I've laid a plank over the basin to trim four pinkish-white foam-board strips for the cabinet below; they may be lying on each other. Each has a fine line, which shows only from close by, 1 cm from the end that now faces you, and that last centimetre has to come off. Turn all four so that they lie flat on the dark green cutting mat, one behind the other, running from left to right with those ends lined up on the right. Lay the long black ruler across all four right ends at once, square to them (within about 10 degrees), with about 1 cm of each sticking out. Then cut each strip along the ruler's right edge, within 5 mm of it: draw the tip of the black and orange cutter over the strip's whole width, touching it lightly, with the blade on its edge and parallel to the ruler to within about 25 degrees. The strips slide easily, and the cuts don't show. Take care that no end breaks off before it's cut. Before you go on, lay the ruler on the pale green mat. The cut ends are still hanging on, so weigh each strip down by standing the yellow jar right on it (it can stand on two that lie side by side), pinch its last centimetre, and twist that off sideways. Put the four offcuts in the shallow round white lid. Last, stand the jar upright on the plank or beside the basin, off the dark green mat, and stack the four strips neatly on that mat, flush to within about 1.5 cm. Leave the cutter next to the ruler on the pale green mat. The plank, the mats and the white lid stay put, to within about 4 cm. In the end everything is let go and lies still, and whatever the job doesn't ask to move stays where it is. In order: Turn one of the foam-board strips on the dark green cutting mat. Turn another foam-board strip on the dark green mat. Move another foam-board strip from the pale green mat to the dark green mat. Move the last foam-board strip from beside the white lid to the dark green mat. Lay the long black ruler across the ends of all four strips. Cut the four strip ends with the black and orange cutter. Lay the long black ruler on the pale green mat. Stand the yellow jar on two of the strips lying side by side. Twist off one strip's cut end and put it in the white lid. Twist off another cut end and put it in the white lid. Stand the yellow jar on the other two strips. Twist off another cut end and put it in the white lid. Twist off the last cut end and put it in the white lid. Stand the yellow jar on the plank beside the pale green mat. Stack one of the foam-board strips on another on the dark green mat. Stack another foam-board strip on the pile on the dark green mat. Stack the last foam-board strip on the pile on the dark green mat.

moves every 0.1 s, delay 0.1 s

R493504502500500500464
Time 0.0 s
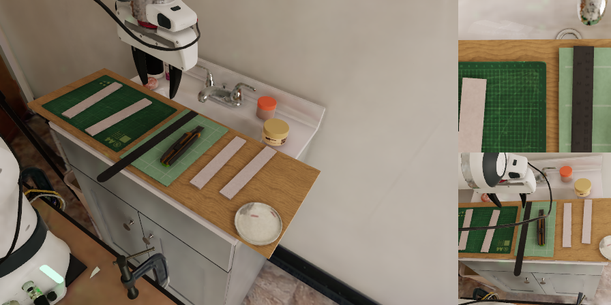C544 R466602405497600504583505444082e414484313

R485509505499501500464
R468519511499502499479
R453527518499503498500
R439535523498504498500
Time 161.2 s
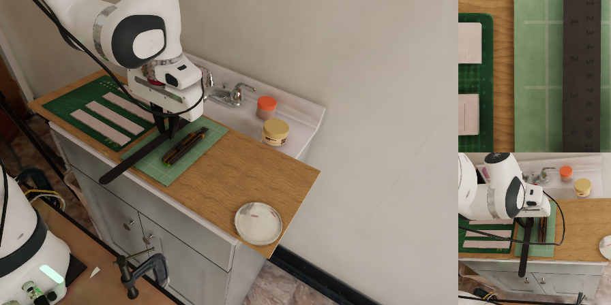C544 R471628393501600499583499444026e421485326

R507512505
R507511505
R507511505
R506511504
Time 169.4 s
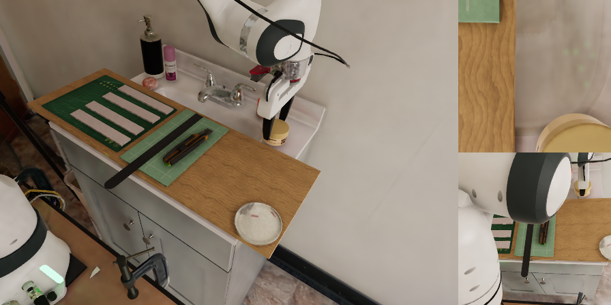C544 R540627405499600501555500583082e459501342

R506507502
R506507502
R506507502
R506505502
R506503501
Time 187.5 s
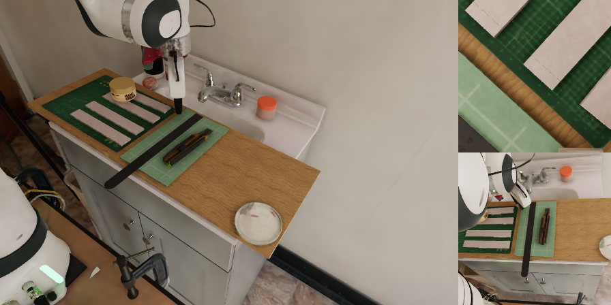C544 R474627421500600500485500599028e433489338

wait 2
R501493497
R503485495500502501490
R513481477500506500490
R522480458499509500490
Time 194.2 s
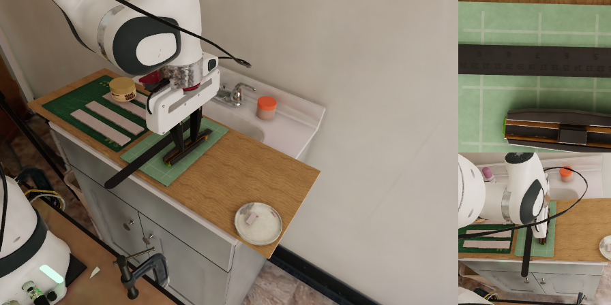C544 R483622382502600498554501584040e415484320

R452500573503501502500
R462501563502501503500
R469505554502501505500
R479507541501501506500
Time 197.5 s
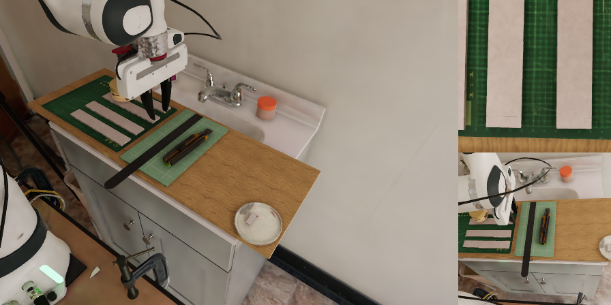C544 R463622408500600500554500584040e418485328

hold
R497505503
R493510506
R491515507
R491519508
R494522508
R497523508
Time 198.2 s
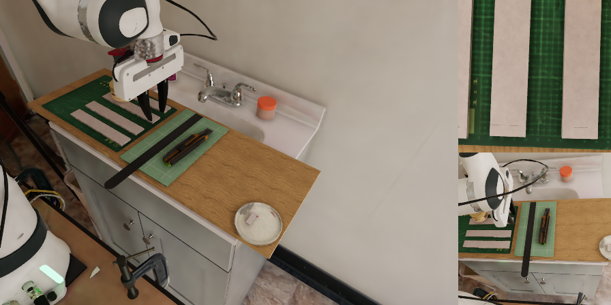C544 R460624408500600500553500585040e418485328

R499522508
R501521508
R502518507
R502517507
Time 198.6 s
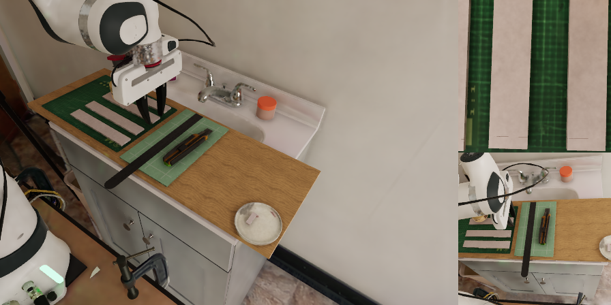C544 R460627409500600500553500585040e420485330

R503514507
R503512506
R504511506
R504511506
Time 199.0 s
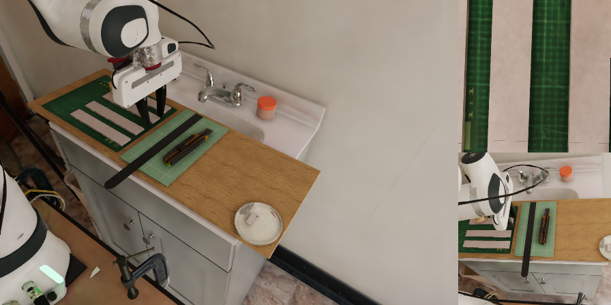C544 R459628409499600500553500585040e422485331

R504511506
R503510506
R502508505
R502504505
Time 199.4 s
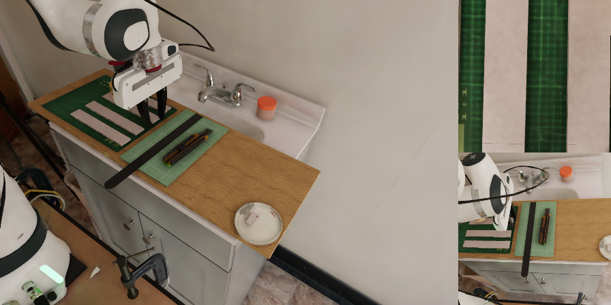C544 R460630409500600500554500584040e423486332

R502501504
R502500503
hold
R500498499
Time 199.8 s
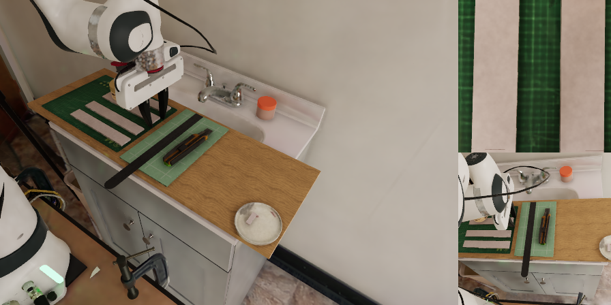C544 R460631411500600500554500584040e425486334

R499498498
R499498498
R499498498
R499498498
R499498498
R499498498
R499498498
R499498498500500500480
R499498498500500500480
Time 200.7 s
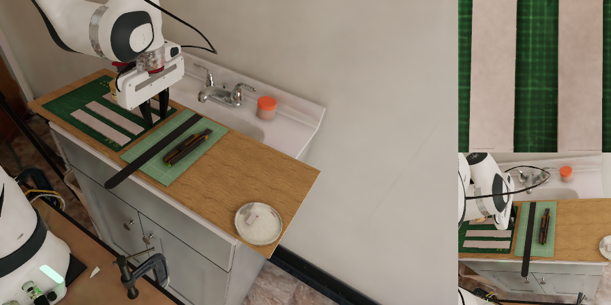C544 R460631411500600500554500584030e426487334

R499498498500500500491
R499498498500500500493
R499498498500500500493
R499498498500500500493
R499498498
R499498498
R500498498500496500490
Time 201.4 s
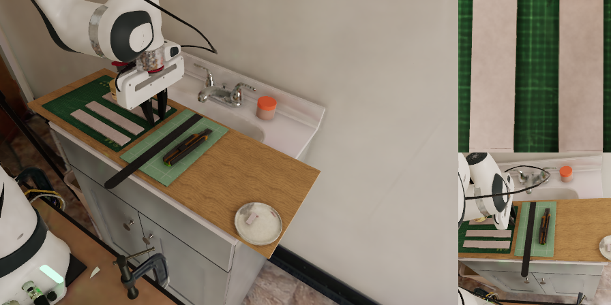C544 R460631411500600500554500584028e425486334

R500499498500492500490
R502499499500485500490
R503499500500480500490
R504499501500476501490
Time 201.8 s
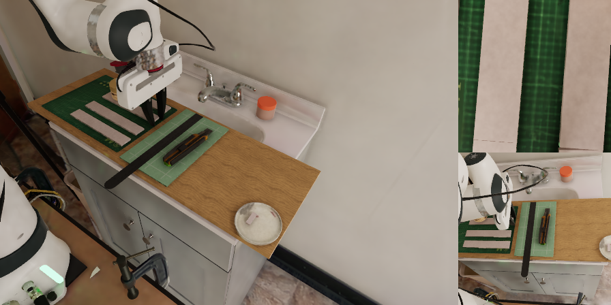C544 R461630411501600500545500589028e425486333

R504499501500474501490
R504499502500474501490
R504499503500474501490
R504499504500474501490
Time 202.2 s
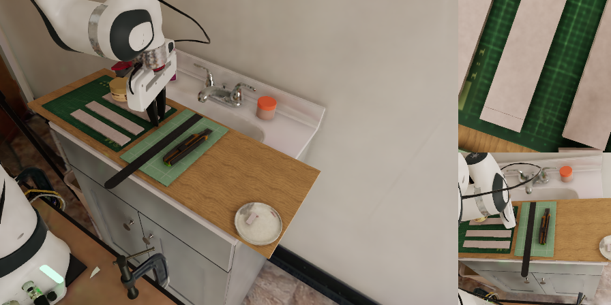C544 R462630410501600499519500598028e425486333

R504499505501474502490
R504498506501474502490
R505497506501475502490
R507493504501483501490
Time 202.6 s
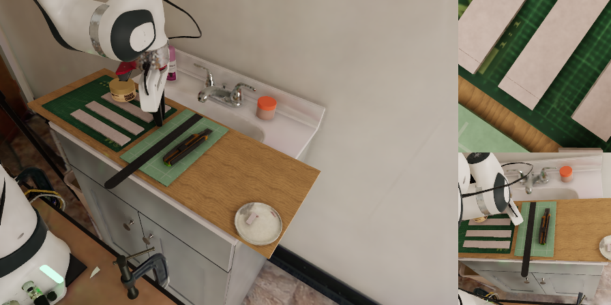C544 R463629410501600499492501600028e424486332

R510489501501490501490
R508491501501496502490
R505493502
R502497503
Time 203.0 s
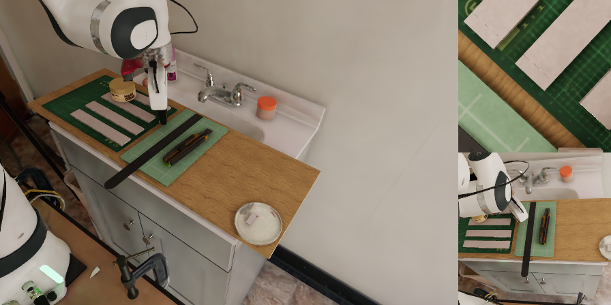C544 R465627409501600500485500599028e423486331

R500500504
R500501504
R500501504
R500501504
